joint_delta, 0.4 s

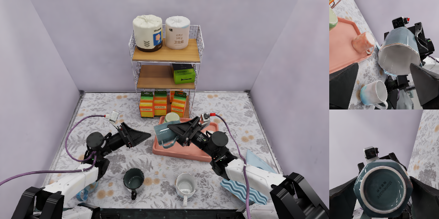R joints 32 78 33 51 -17 80, 298 -17 256, 64 76 9, 22 -7 -97, 78. L joints -14 72 26 52 44 -63, 287 92 233, 54 -84 7, -47 -23 85, 90. Camera -97 12 862, 64 0 -77, 0 -100 0

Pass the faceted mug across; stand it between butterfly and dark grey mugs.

R526523482613569553459 L487528483605463442499
